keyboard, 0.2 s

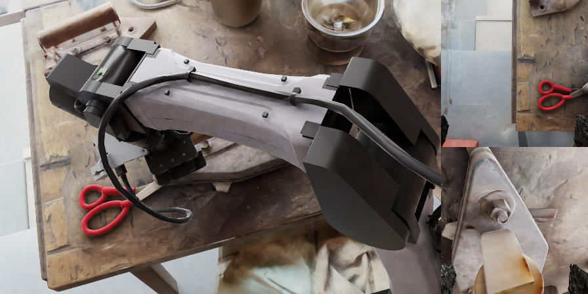R -109 601 310, 10 94 33, -38 -27 89, 82. L -354 401 217, -13 87 47, 97 1 24, 94. Camera 715, -7 90 44, 100 8 0

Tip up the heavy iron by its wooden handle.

R> x1
